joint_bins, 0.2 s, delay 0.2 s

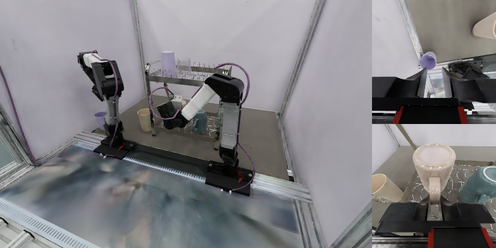R joints 84 95 41 26 69 30, 189 32 123, 96 21 -19, 20 -98 -8, 18. L joints 61 65 70 -82 23 71, 125 456 201, 42 -1 -91, -21 -98 -8, 43. Camera -578 -304 584, 81 29 -51, 34 -94 0

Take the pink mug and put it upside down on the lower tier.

128 129 127 128 127 129 0 129 129 122 133 126 127 118
